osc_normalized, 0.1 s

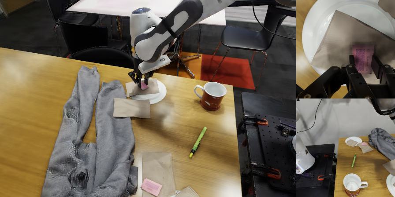R 663 -214 34, 0 0 -100, 67 74 0, 34. Camera 475 416 605, 17 -68 -72, -97 -24 0

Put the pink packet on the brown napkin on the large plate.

[0.001, 0.000, 0.003, 0.000, 0.000, 0.000, 1.00]
